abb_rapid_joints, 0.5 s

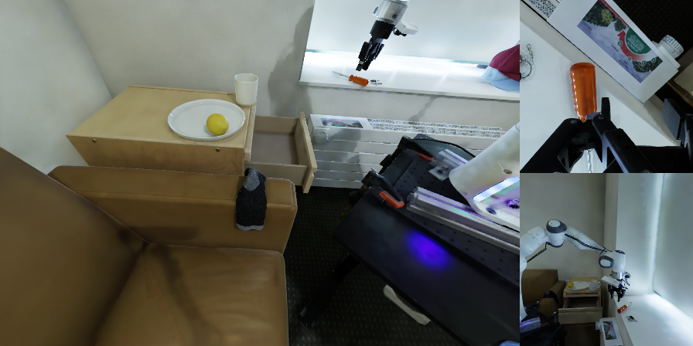R joints 8 51 -55 -102 57 119 -70, 509 -381 155, 6 11 -99, 6 99 12, 56. Camera 155 574 423, 48 -50 -72, -68 -73 6
MoveAbsJ [8.1,50.6,-55.5,-102.1,56.9,119.5,-69.9], vmax, fine, tool0;
g_MoveTo 56.1;

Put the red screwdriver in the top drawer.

MoveAbsJ [6.1,55.6,-56.0,-95.2,54.3,119.3,-68.2], vmax, fine, tool0;
g_MoveTo 55.9;
